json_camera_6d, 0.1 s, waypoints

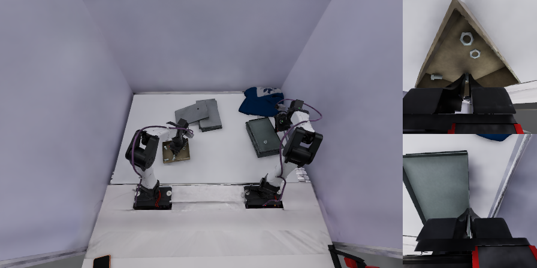R 473 -24 1028, -9 14 99, 98 -15 11, 2. L -160 121 1027, -1 51 86, 81 51 -29, 11. Camera 969, 0 -50 -87
{"right": {"position": [0.473, -0.024, 1.028], "rotation": [-0.161, -0.980, 0.121, 0.983, -0.148, 0.108], "gripper": 0.002}, "left": {"position": [-0.160, 0.121, 1.027], "rotation": [0.589, -0.694, 0.413, 0.808, 0.511, -0.294], "gripper": 0.011}}

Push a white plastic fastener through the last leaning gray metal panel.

{"right": {"position": [0.472, -0.010, 1.038], "rotation": [-0.161, -0.977, 0.142, 0.982, -0.144, 0.125], "gripper": 0.014}, "left": {"position": [-0.158, 0.119, 1.023], "rotation": [0.585, -0.693, 0.421, 0.811, 0.507, -0.293], "gripper": 0.000}}
